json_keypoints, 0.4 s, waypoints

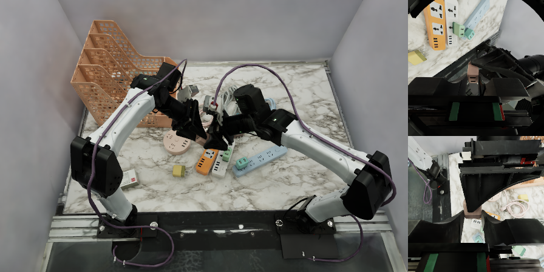R 221 28 228, 7 88 -47, 99 -13 -8, 41. L 230 51 235, -14 -73 -67, -2 -68 73, 26. Camera -180 46 948, 50 -1 -87, -2 -100 0
{"right": {"points": [212.6, -77.6, 284.5, 191.1, 31.8, 230.5, 251.6, 24.0, 225.4]}, "left": {"points": [246.2, 138.5, 315.9, 229.2, 35.7, 251.9, 230.0, 67.1, 218.0]}}

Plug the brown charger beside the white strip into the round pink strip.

{"right": {"points": [212.6, -77.6, 284.5, 182.9, 32.8, 231.2, 259.8, 23.0, 224.7]}, "left": {"points": [246.2, 138.5, 315.9, 229.5, 44.6, 242.3, 229.8, 58.2, 227.6]}}
